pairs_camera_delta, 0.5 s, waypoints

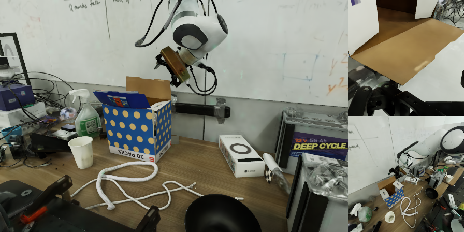R -57 -172 839, -62 35 70, -58 -81 -12, 83. Camera 451, -2 -94 -35

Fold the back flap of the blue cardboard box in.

position x=-42 y=+50 z=-50 rotation rx=-1.2 ry=+1.5 rz=-1.1 grip=+1
